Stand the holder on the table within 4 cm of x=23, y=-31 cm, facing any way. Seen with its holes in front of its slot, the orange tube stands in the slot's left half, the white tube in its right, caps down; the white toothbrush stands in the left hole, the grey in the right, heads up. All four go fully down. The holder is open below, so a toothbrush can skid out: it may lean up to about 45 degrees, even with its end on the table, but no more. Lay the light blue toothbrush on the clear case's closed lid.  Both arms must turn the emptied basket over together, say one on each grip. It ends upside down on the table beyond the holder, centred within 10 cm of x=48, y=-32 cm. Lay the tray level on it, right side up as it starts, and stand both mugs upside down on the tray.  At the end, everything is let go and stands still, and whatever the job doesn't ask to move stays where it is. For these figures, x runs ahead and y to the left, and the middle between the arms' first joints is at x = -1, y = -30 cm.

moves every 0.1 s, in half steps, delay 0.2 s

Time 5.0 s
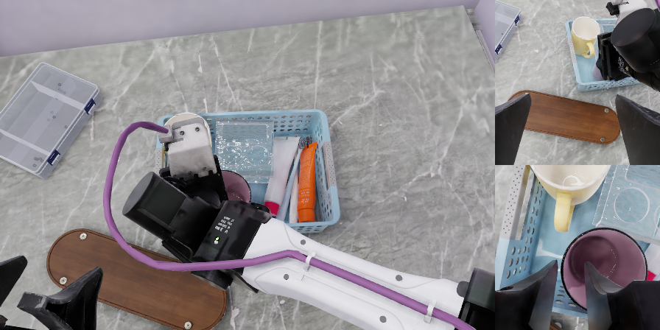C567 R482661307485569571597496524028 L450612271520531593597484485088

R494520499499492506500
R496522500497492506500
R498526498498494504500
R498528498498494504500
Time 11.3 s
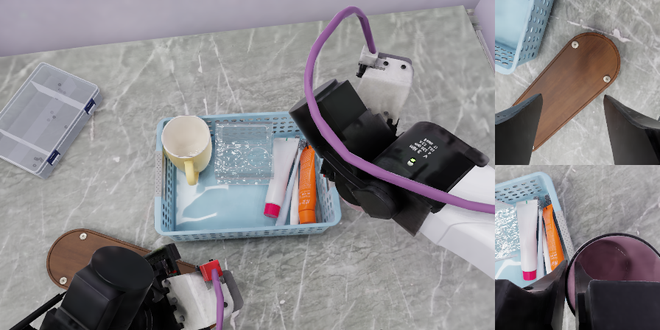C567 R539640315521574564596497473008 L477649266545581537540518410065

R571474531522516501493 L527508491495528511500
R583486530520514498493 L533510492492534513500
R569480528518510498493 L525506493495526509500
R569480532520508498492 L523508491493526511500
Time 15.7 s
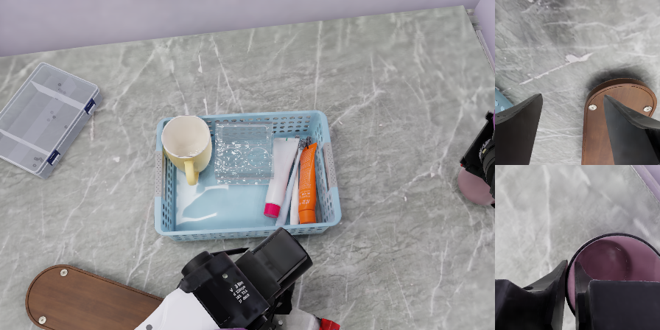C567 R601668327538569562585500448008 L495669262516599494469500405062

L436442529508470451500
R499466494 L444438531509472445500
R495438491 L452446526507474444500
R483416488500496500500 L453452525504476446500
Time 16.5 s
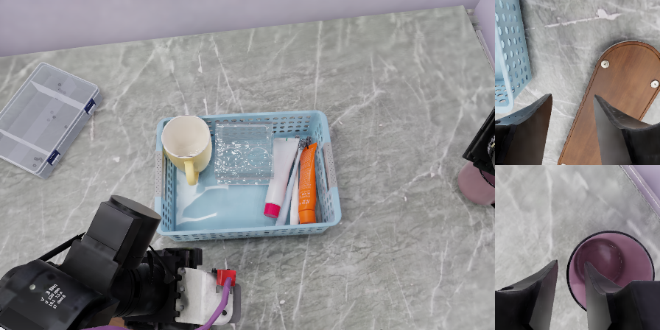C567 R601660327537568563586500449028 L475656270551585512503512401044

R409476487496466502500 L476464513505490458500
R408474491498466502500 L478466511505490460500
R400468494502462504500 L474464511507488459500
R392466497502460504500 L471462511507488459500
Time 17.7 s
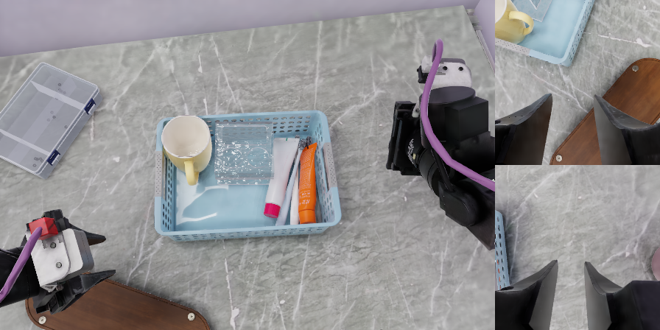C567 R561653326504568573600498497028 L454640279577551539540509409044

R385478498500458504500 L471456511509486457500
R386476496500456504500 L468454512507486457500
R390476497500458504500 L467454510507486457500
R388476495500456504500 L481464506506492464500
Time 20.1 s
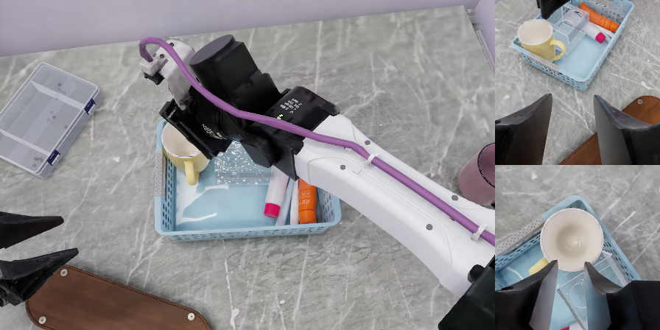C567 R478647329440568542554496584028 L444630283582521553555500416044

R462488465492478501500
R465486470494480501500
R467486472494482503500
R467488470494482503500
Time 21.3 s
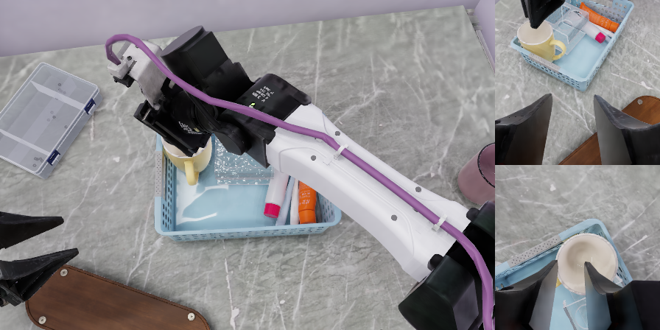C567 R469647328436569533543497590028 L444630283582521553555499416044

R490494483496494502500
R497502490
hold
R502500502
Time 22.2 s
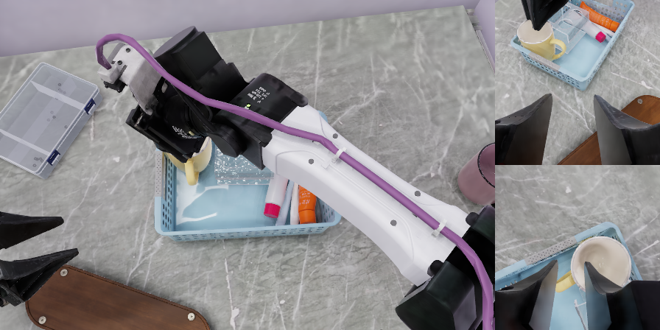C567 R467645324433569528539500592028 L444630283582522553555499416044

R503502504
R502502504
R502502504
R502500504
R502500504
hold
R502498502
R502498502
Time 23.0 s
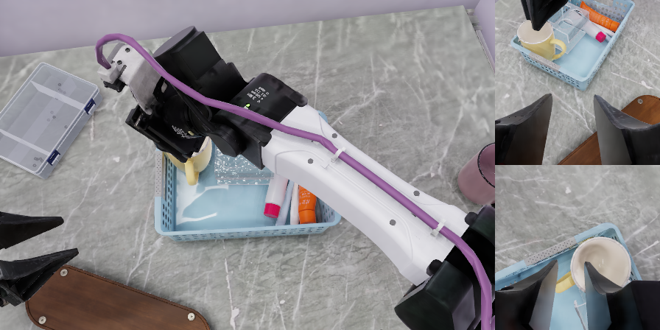C567 R467645324433569528539500592028 L444630283582522553555499416044

hold
R502524504500496500500
R502550504500492500500
R502552502500492502500
R500568498498492500500
R498560498500494502500
R494550501502494504500
R494540499502494504500
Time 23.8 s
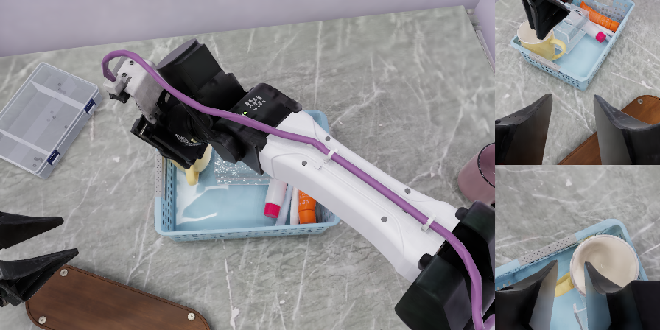C567 R467652324434570527537500593028 L444630283582522553555499416044

R496534500502494504500
R496532500502494504500
R498538498
R498538496
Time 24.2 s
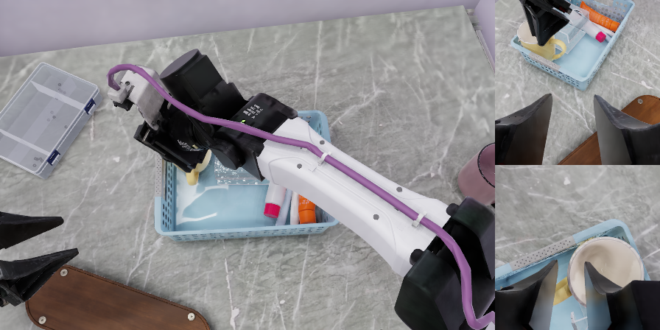C567 R467656325433569527537499593028 L444630283582522553555499416044

R498536496
R500538496
R500540496
R501536494
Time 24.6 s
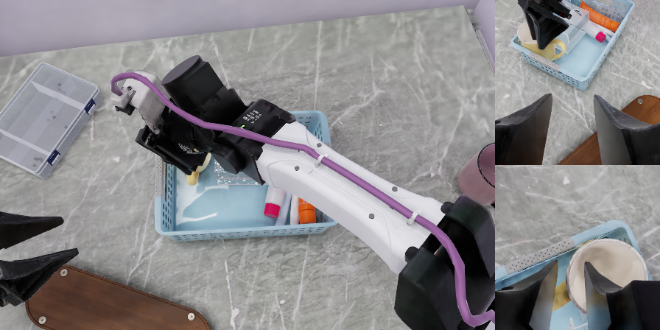C567 R466659325433569528536498593028 L444630283582522553555499416044

R503530494
R503524494
R503520494
R503520494
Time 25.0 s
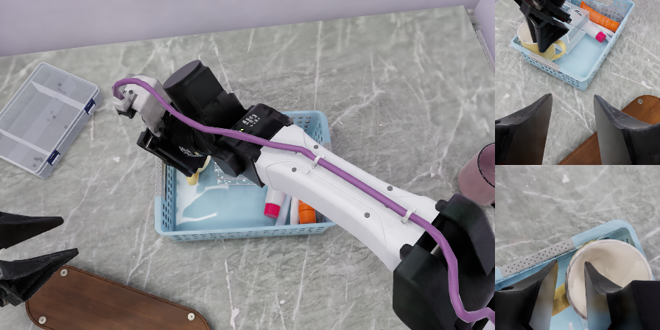C567 R466661325433568528536498593028 L444630283582522553555499416044

R503522492
R503518494
R502512496
hold
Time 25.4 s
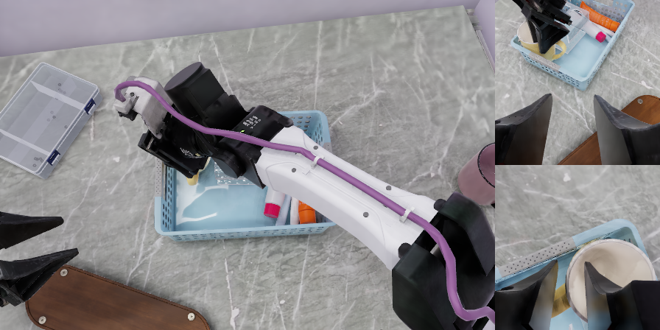C567 R467663325432569526535499594028 L444630283582522553555499416044

hold
R500500498500500500472
R500500498498502500472
R500500498498502500482
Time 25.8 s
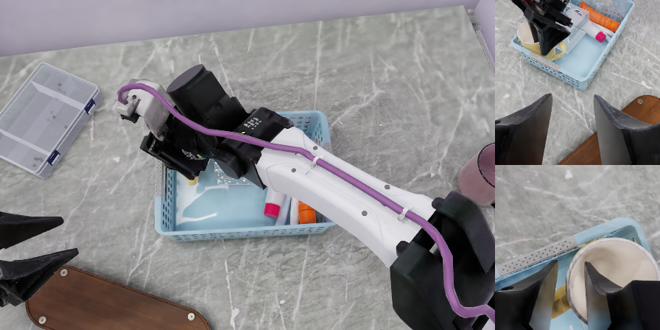C567 R467663324432568525534499594023 L444630283582522553555499416044

R500500496498502500492
R500500496498502500492
R500502496498502500492
R501462494
R503424490
R503386488
R503350490
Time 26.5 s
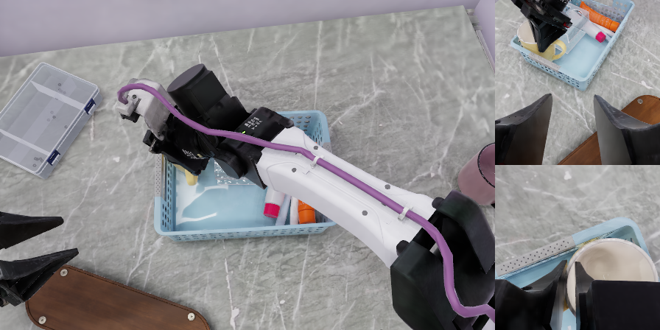C567 R467663325432568526534499594009 L444630283582522553555499416044

R496356502507500507492
R496350503511500509492
R502358496509500507492
R517362496507502505492
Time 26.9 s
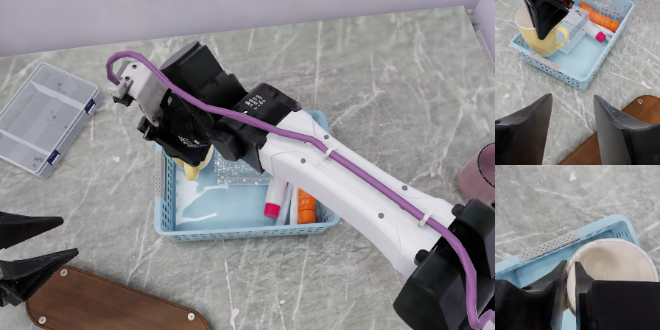C567 R468652324434571524536502593009 L444630283582522553555499416044

R524364503509502507492
R549392510507504505492
R569416514506506503492
R590432523506510503492
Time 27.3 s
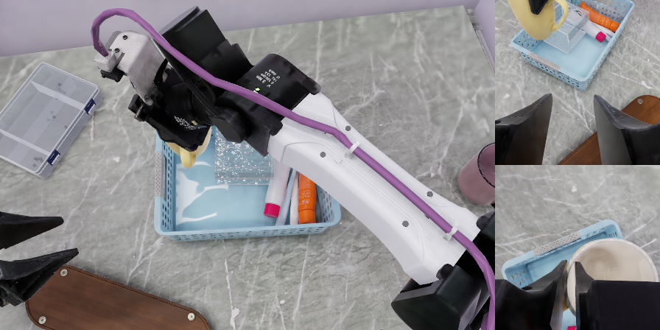C567 R469636322433570524536502593009 L444630283582522553555499416044

R601426528511512505492
R598414524515510510492
R588398525522506515492
R579396528526504517492
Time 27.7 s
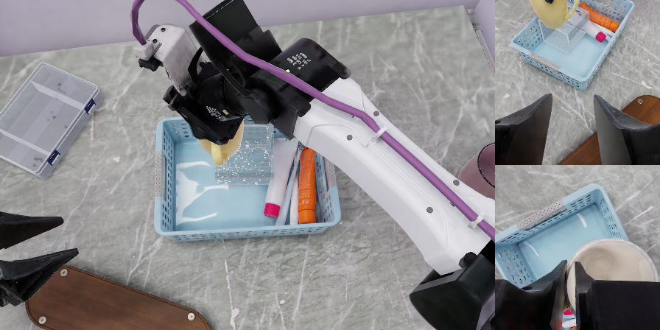C567 R483641326440576523543506590009 L444630283582522553555499416044

R577406531528504517492
R553414527526502517492
R553420529526502515492
R555420531526502515492
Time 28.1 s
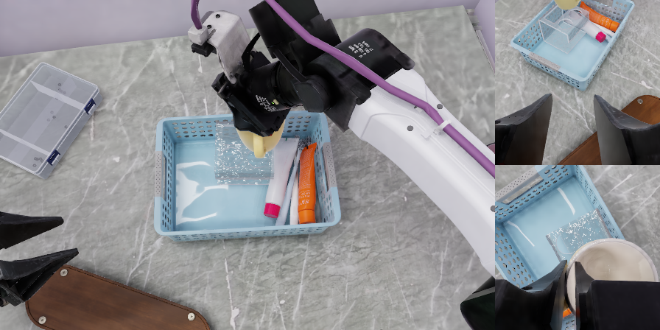C567 R498639328442577527549506587009 L444630283582522553555499416044

R569422532526502515492
R551418524526500515492
R559416531527502513492
R561420532529502514492
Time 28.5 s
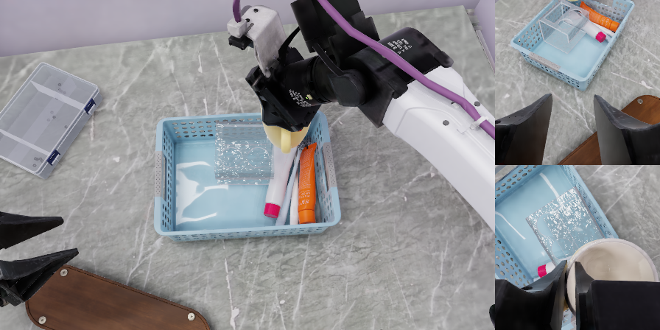C567 R508640331443577530553507584009 L444630283582522553555499416044

R571426531527502513492
R552430522525500511492
R557430529527502511492
R559434531527502509492
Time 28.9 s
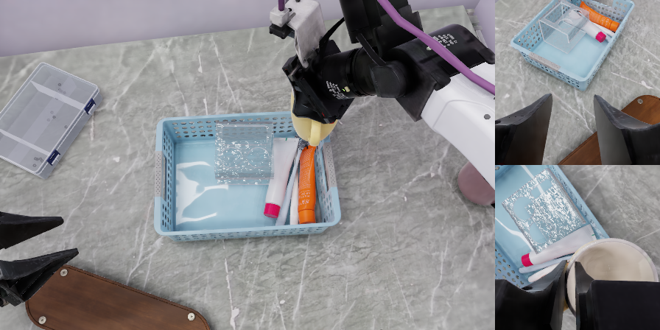C567 R520640334444576534558507581009 L444630283582522553555499416044

R569442528525502509492
R550438522525498509492
R557442529527500507492
R559446529527500507492
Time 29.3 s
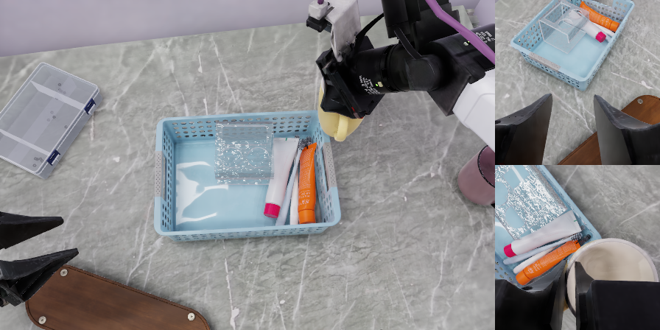C567 R531641337446576537562507578009 L444630283582522553555499416044

R567450530527500507492
R547446526527498507492
R555448531528500505492
R557452531530500506492
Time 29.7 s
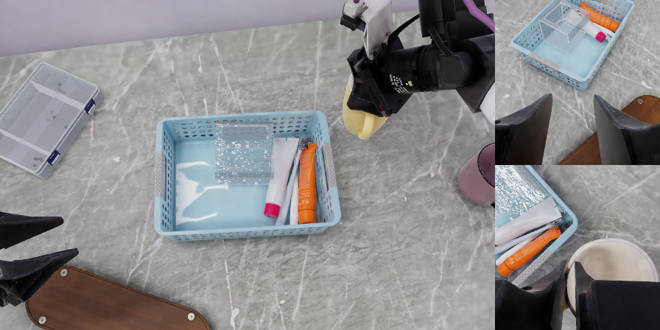C567 R542644340447576539566508575009 L444630283582522553555499416044

R564458534528500505492
R545454528528498505492
R552456533528500505492
R554462537528500503492
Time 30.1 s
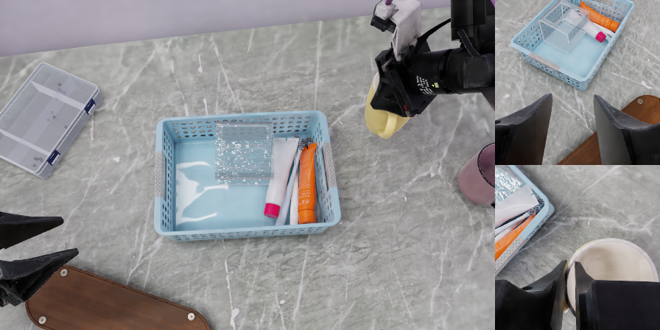C567 R552648342449575542570507571009 L444630283582522553555499416044

R564470536526500503492
R547466532524498503492
R554474537524498503492
R558484537522498501492
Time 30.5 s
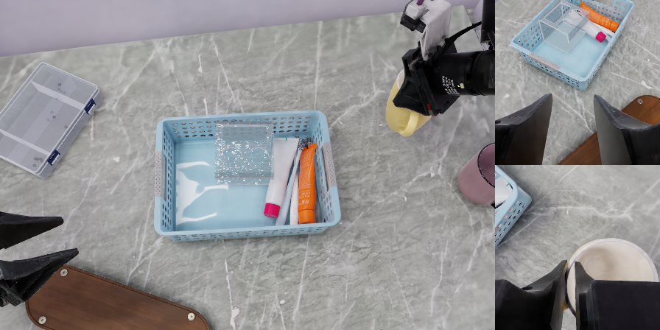C567 R563650345451574546573506568009 L444630283582522553555499416044

R568496540520500502492
R548498534516498502492
R554504535516500500492
R554504537516498500492
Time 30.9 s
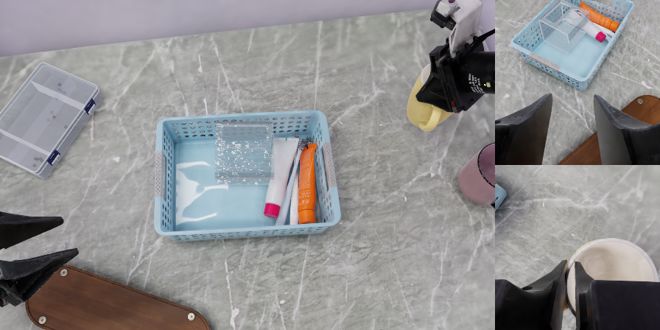C567 R573652348453572550576505565009 L444630283582522553555499416044

R556502539518498500492
R542494535518496500492
R534494534518496500492
R524488533520496498492
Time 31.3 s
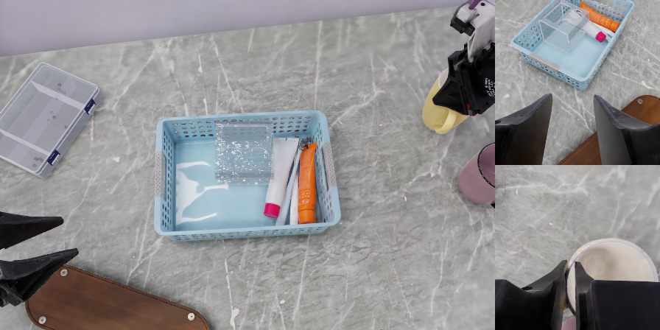C567 R582658350455573551579506561009 L444630283582522553555499416044

R518490534520494498492
R513492530518494500492
R505494525516492500492
R500494520516492500492
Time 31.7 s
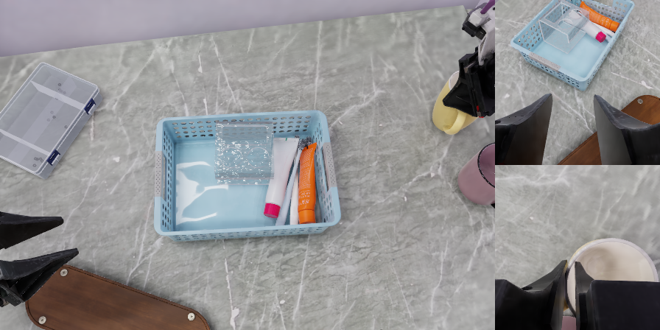C567 R588661352457573553580504559009 L444630283582522553555499416044

R500490520516492500492
R500492520516492500492
R500498516512494499492
R498502514512494499492
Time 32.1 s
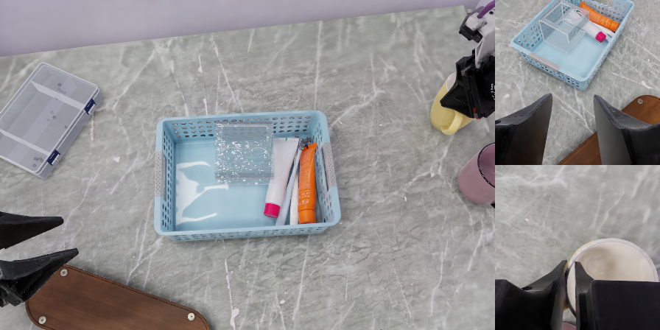C567 R588664353456572554580503560009 L444630283582522553555499416044

R499502512510494501492
R499502508508494501492
R499502506504494500492
R498502504504496500492
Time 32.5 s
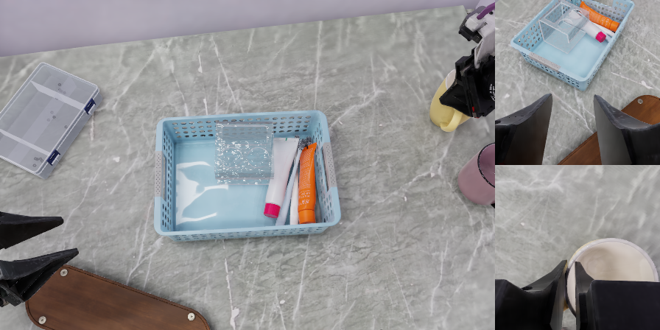C567 R588664354456570557580501561009 L444630283582522553555499416044

hold
hold
hold
hold
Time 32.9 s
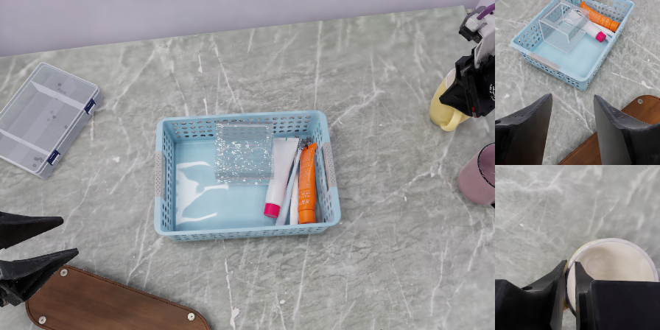C567 R588664354456569557579500561009 L444630283582522553555499416044

hold
hold
R500500500500498502520
R500500500500498502520
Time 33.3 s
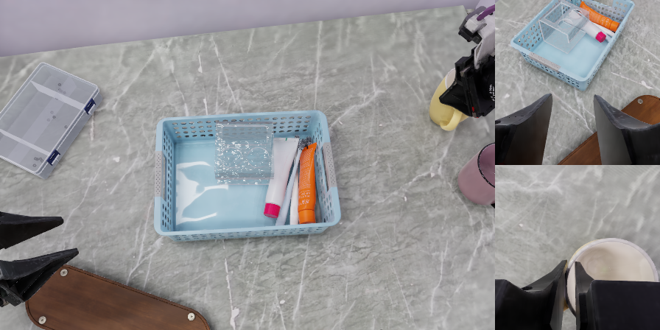C567 R588664355455569557579500562009 L444630283582522553555499416044

R500500500500500500518
hold
R502494500
R502494500
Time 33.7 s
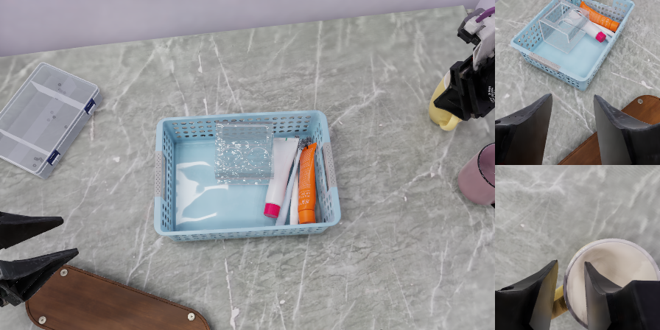C567 R587665355454568557578501563027 L444630283582522553555499416044

R502494498
R502494498
R504494498
R506466497
R509436493
R498414486498498498500
R490392487500496496500
R462400481503488494500
R437426470501482492500
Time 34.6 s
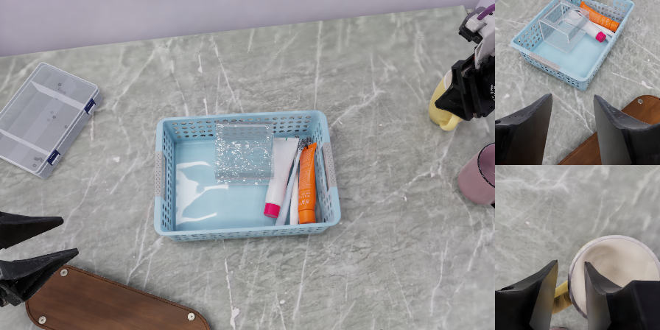C567 R587662353453570555578503563027 L444630283582522553555499416044

R420456464499478492500
R404476464497474492500
R404484462495472491500
R408490459495474489500
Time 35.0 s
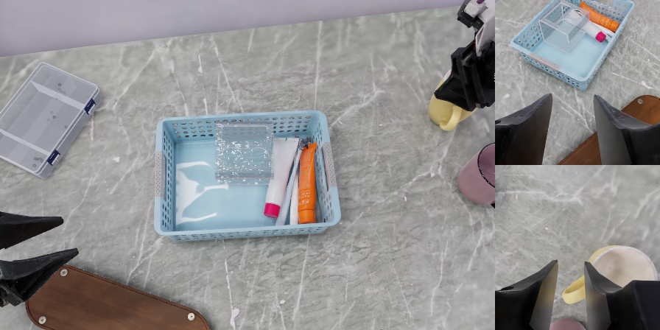C567 R580652351451569553573500568027 L444630283582522553555499416044

R432494464495480491500
R432492464495480491500
R428490461495480491500
R418492458495476489500
